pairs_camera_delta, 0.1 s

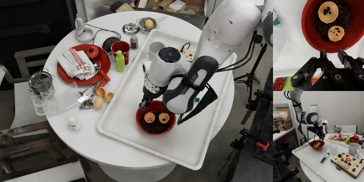R 34 58 1243, -20 51 83, -50 68 -54, 32. Camera 1148, -1 -57 -82

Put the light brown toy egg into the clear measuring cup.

position x=-42 y=-7 z=+4 rotation rx=-3.4 ry=+7.8 rz=+12.9 grip=+23
